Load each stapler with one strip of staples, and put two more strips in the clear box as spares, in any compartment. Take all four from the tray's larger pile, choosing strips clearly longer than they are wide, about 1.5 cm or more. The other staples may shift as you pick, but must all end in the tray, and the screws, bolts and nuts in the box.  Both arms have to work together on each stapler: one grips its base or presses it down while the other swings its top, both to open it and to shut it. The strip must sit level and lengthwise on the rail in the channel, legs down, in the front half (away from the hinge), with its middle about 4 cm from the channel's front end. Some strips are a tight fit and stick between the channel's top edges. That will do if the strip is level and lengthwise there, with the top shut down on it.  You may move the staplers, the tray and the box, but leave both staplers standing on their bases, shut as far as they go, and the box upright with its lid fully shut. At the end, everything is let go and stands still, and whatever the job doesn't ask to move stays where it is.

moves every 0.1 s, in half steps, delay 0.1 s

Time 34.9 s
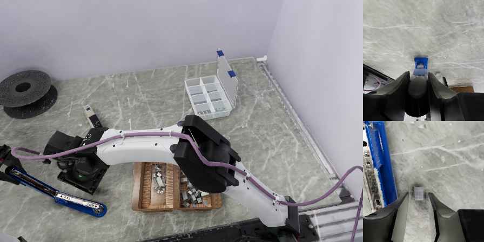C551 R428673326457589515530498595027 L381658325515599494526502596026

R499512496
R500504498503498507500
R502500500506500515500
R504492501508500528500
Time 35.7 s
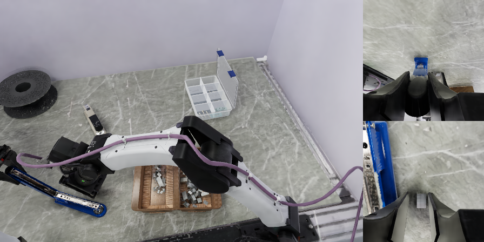C551 R427676325452586515528498596028 L381658325515599494526502596026

R515502496497500491500
R515502496497502491500
R515502496497502491500
R514502498497502491500
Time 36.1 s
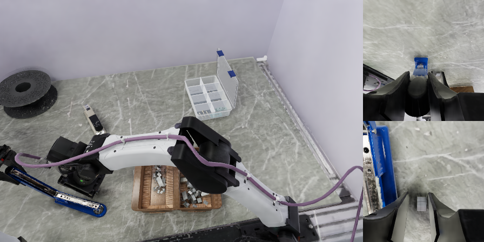C551 R426676325452587515528498596028 L381658325515599494526502596026

R511500498499502494500
R506500499
hold
hold
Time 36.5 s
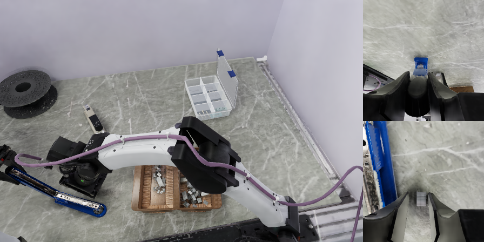C551 R428676325455588515528498596028 L381658325515599494526502596026

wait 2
R498492500
R498486500
R500484500502500512500
R500482502506500523500
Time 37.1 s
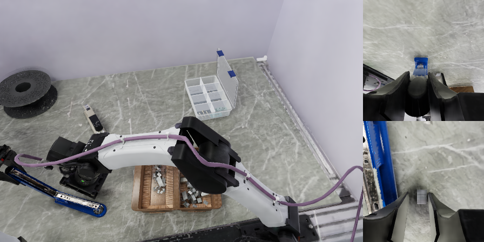C551 R429676324456589514528498596028 L381658325515599494526502596026

R501482504510502538500
R503482505511502544500
R503482505513502547500
R499482506514502549500
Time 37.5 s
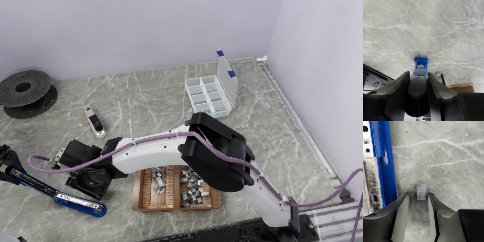C551 R431675324445581517528499596028 L381658325515599494526502596026

R495482507512502538500
R495484507508502526500
R493486507506502513500
R495486507505502509500
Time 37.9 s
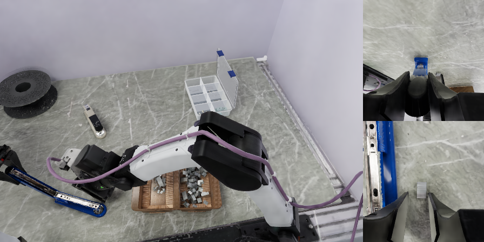C551 R431675324433572520528500596028 L381658325515599494526502596026

R497486508505502509500
R497486508505502509500
R497486506505502507500
R499488506503502505500
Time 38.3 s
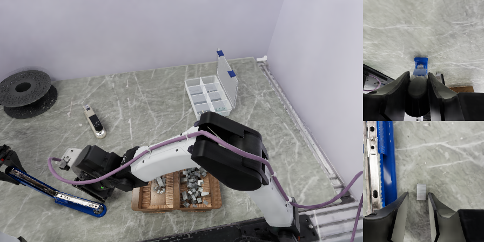C551 R430675324432570521529500596028 L381658325515599494526502596026

R501488504
R501488504
R501488504
R499488504
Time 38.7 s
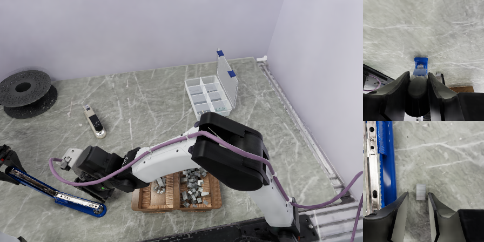C551 R430675324431569521529499596028 L381658325515599494526502596026

R499490504
R498488502
R498490502
R498490502
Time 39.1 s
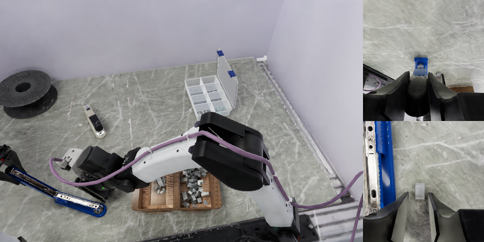C551 R431675324432570522529499596028 L381658325515599494526502596026

R496490501
R496494501
R496496499
R496496499
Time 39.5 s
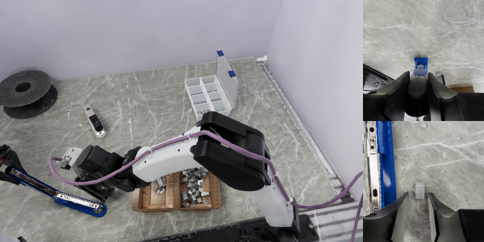C551 R431674324431569522529499596028 L381658325515599494526502596026

R496498499
R496496499
R496496501
R496496499
R496496501
R496496499
R496496499
R496498499
R496496501
R492496501501498504500
R492496501
R492498499
R494498501
R494498501
R494498501
R492500499
R492500499
R494500501
R496500501
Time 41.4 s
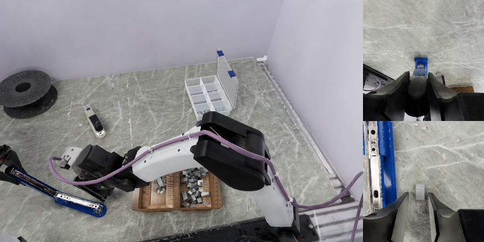C551 R430673325431569522529499596028 L381658325515599494526502596026

hold
hold
R500504498
R502506498
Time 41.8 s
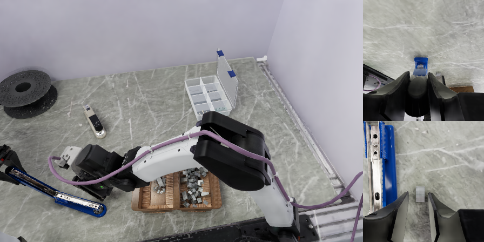C551 R429673325430567522529498596028 L381658325515599494526502596026

R502506498
R502506500
R504508501498506498500
R504510501498510500500
R504510501498510500500
R504510501498508498500
R504512501500508498500
R504512501500506498500
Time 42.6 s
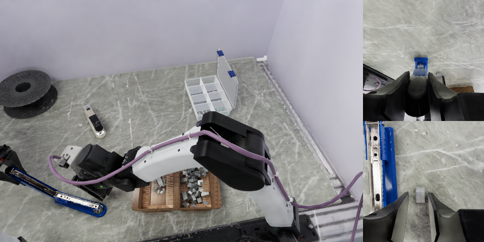C551 R429672325429567523530499595028 L381658325515599494526502596026

R504512501500506498500
R504512499
R505512497
R507512497
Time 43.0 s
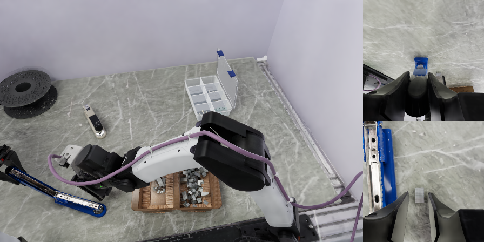C551 R429672325430567525532499595028 L381658325515599494526502596026

R506512499
R506512501
R506512501
R506512499
R506512499
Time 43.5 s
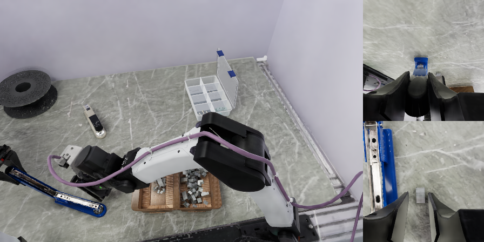C551 R429672325430567525533499594028 L381658325515599494526502596026

R504510501
R502506500
hold
hold
